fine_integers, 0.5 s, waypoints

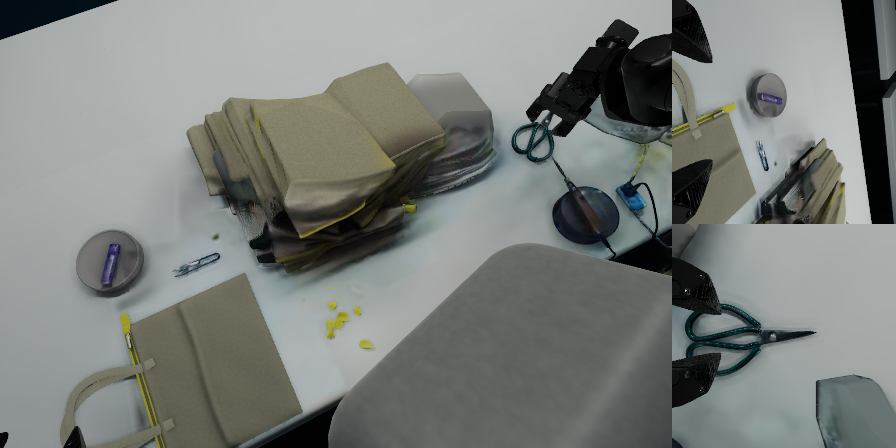R 422 -583 71, 12 -23 -97, -91 -42 -1, 39. L 273 453 224, 77 -29 -57, -36 -93 -1, 92. Camera 158 59 860, 31 -15 -94, -44 -90 0
42234,-58310,7056,25166,-16111,3415,3901,27293,45305,22364,26010,-4975,13597,9240

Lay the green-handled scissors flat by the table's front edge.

41622,-58582,1262,25853,-14979,3427,4000,27293,45305,22364,26010,-4975,13597,9240
